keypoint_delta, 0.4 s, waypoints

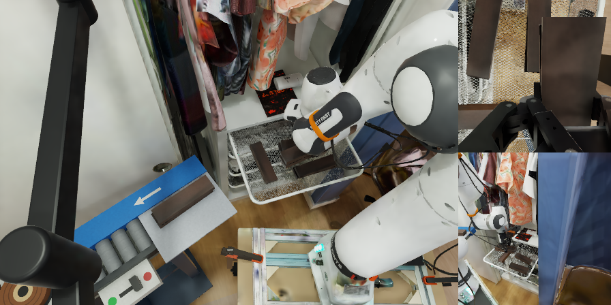R 274 909 476, 15 99 -7, 35 -12 -93, 46. Camera 968, 0 89 45, 100 0 0

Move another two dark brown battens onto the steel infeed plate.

R365407462498496467474508544
